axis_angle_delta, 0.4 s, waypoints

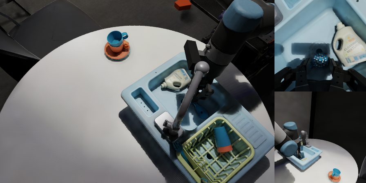R 565 38 81, 31 0 -95, -63 -75 -21, 44. Camera 925 178 753, -30 -34 -89, -75 67 0

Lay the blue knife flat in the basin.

position: 2.2 4.0 4.6; rotation: -0.49 -0.74 0.46 28.7; gripper: 4.2
